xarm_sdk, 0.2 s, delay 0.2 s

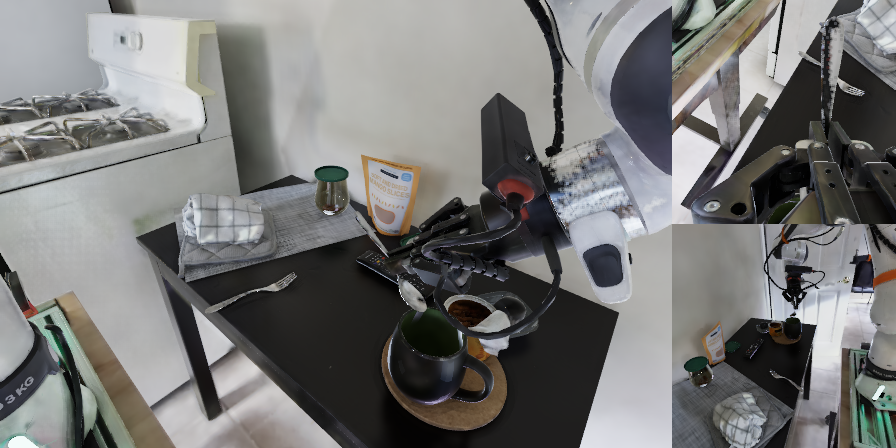R 376 -245 224, -29 74 -61, 89 45 12, 6. Camera 88 -417 480, 62 58 -53, 69 -72 1
arm.set_servo_cartesian([375.9, -245.5, 224.2, 169.1, -51.6, 125.2])
arm.set_gripper_position(61)

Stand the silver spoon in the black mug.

arm.set_servo_cartesian([374.3, -257.3, 221.2, 172.3, -52.2, 123.8])
arm.set_gripper_position(0)
